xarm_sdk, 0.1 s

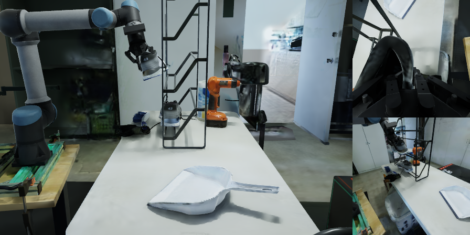R 507 -28 325, 16 -43 -89, -98 2 -19, 11. Camera 462 -1319 447, 14 95 -27, 99 -15 0
arm.set_servo_cartesian([506.9, -28.0, 324.7, -168.2, -24.9, -96.3])
arm.set_gripper_position(108)

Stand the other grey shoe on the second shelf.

arm.set_servo_cartesian([516.7, -28.4, 322.0, -168.1, -25.0, -96.3])
arm.set_gripper_position(0)
